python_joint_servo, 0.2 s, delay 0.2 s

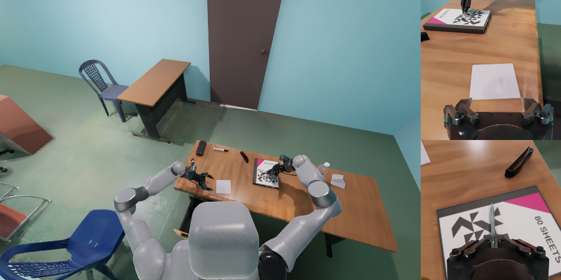R joints -135 -38 61 54 74 4 -57, 595 -418 38, 27 46 -85, 87 -50 1, 7. L joints -16 -52 66 -75 -50 6 53, 517 -15 35, -7 -76 -65, -100 9 0, 87. Camera -62 -17 1178, 66 1 -75, -2 -100 -3
right.servo_j([-2.362, -0.657, 1.070, 0.944, 1.294, 0.066, -0.990])
right.gripper.move(0.007)
left.servo_j([-0.274, -0.913, 1.154, -1.312, -0.881, 0.108, 0.921])
left.gripper.move(0.087)

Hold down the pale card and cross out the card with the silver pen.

right.servo_j([-2.382, -0.662, 1.074, 0.933, 1.302, 0.076, -0.985])
right.gripper.move(0.000)
left.gripper.move(0.088)
